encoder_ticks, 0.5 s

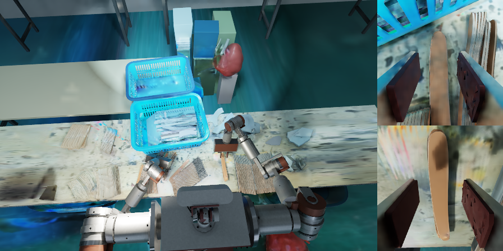R joints 145 -85 -123 -63 38 120 33, 453 -205 57, -21 1 -98, -4 -100 0, 37. L joints -89 -91 135 -118 14 88 -21, 466 203 51, 50 -19 -85, -35 -94 0, 31. Camera -82 42 1402, 51 -1 -86, -6 -100 -2
3700,1085,647,1326,2484,3410,2429,37,1037,1014,3588,706,2209,3049,1809,31

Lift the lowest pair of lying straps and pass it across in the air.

3700,1085,647,1326,2484,3410,2429,36,1041,1018,3581,735,2206,3015,1806,30
